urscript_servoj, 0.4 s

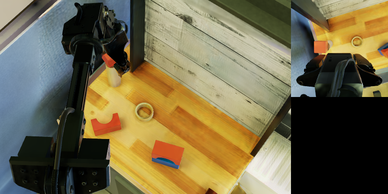R joints 37 30 -19 -7 71 53, 360 243 173, 18 -3 -98, -25 -97 -1, 51. Camera 75 -68 843, 35 28 -89, 64 -77 0
servoj([0.6473, 0.5297, -0.3399, -0.1214, 1.2461, 0.9229])
rq_move(3)

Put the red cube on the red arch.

servoj([0.6838, 0.8314, -0.7847, -0.1235, 1.4224, 0.9542])
rq_move(0)
